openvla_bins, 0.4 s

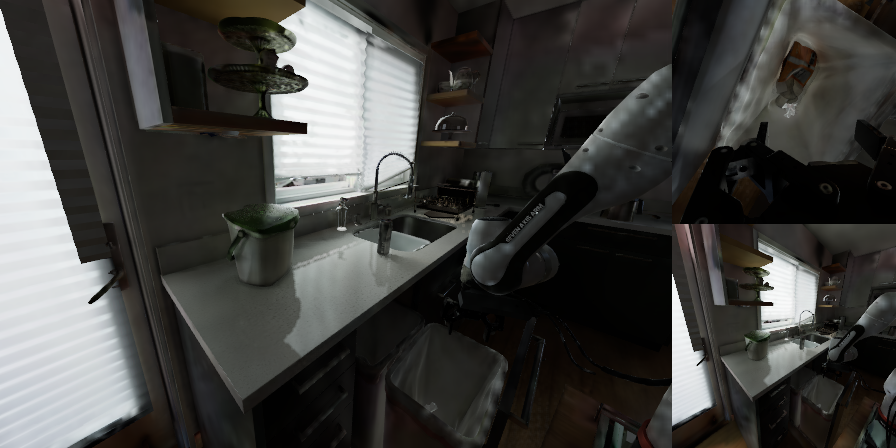R 368 316 678, -3 96 28, -96 -10 26, 84. Camera 441, 2 -96 -29

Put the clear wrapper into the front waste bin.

128 104 121 129 128 128 255
